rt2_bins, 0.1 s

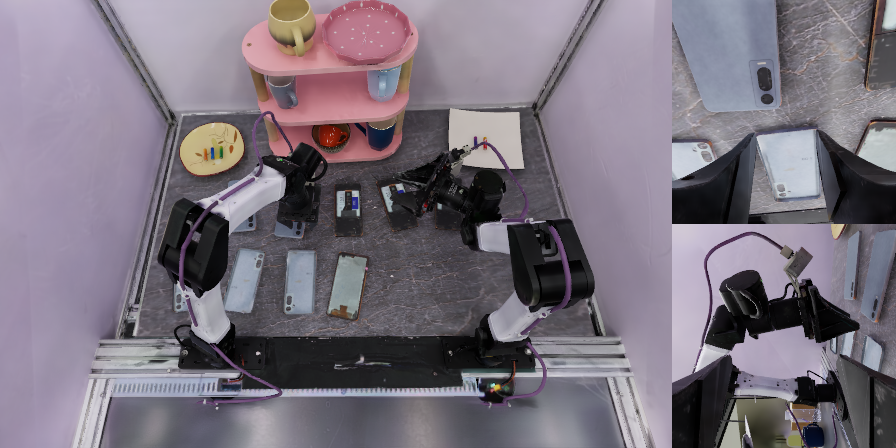R 336 -110 199, 51 86 0, 0 0 -100, 85. L 311 127 70, 21 -3 -98, -11 -99 1, 47. Camera -166 -2 989, 46 4 -89, 0 -100 -4

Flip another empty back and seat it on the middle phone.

0 128 128 128 128 128 128 0 116 127 126 128 129 129 115
